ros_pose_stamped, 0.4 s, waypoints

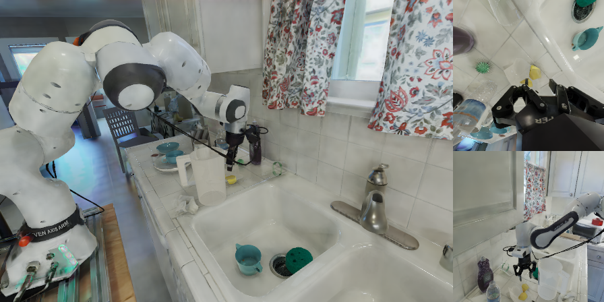R 621 74 89, -13 13 -98, -70 -71 0, 58. Camera 171 -684 532, 46 80 -39, 85 -52 -8
pose: {position: {x: 0.6208, y: 0.0738, z: 0.0891}, orientation: {x: -0.922, y: 0.376, z: 0.086, w: 0.036}}
gripper: {position: 0.0583}

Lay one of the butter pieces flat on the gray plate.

pose: {position: {x: 0.6186, y: 0.0792, z: 0.0180}, orientation: {x: -0.930, y: 0.358, z: 0.078, w: 0.033}}
gripper: {position: 0.0578}
